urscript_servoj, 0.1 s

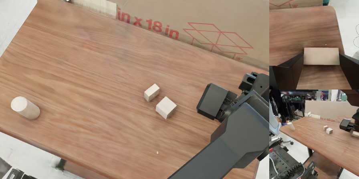R joints -24 147 122 -33 -11 -17, 573 -223 15, 55 -4 -83, -7 -100 0, 56. Camera 248 -123 667, 39 18 -91, 42 -91 0
servoj([-0.4243, 2.5707, 2.1343, -0.5806, -0.1929, -0.3047])
rq_move(89)

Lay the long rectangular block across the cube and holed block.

servoj([-0.4056, 2.5145, 2.0764, -0.5674, -0.1596, -0.2524])
rq_move(110)
